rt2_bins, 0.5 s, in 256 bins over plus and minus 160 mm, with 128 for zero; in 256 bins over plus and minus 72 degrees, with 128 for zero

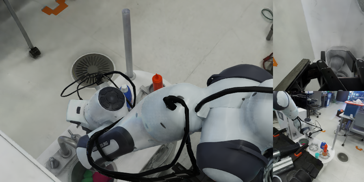R 709 151 63, 37 8 -93, -92 13 -36, 40. Camera 233 424 1146, 35 -40 -85, -75 -66 0

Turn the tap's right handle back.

0 123 128 128 130 129 123 137
